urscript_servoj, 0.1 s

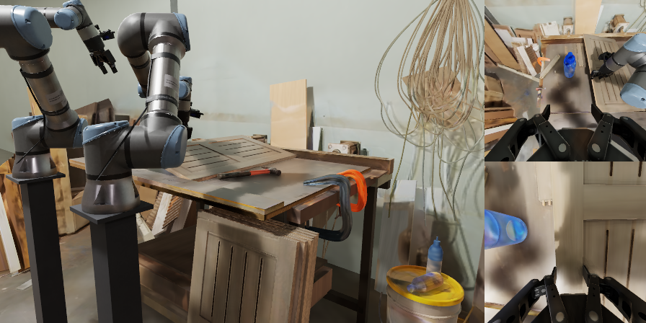R joints -45 -126 -80 -59 96 43, 589 136 97, -1 14 -99, 2 -99 -14, 58. L joints -44 -52 -111 -85 70 41, 374 357 432, 49 1 -87, 0 -100 -1, 88. Camera -423 -1141 301, 75 64 -18, 65 -76 0
servoj([-0.7935, -2.1983, -1.3959, -1.0299, 1.6825, 0.7575]) # right
rq_move(87) # right
servoj([-0.7752, -0.9087, -1.9386, -1.4816, 1.2207, 0.7211]) # left
rq_move(0) # left

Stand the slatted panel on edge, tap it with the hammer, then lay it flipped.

servoj([-0.8218, -2.1427, -1.4319, -0.9897, 1.7340, 0.7434]) # right
rq_move(203) # right
